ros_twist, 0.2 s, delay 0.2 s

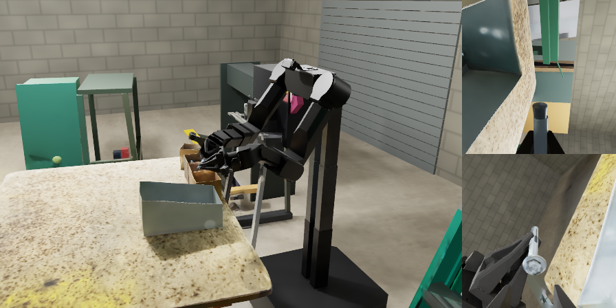R 547 186 242, 53 85 -2, 41 -28 -87, 29. L 588 276 237, 92 -34 -20, 18 -7 98, 8. Camera 988 1687 817, -32 -88 -34, -94 34 0

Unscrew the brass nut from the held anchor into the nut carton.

right_twist: {linear: {x: 0.002, y: 0.000, z: 0.001}, angular: {x: 0.00, y: 0.00, z: 0.00}}
right_gripper: {position: 0.031}
left_twist: {linear: {x: 0.000, y: 0.000, z: 0.000}, angular: {x: 0.00, y: 0.00, z: 0.00}}
left_gripper: {position: 0.000}
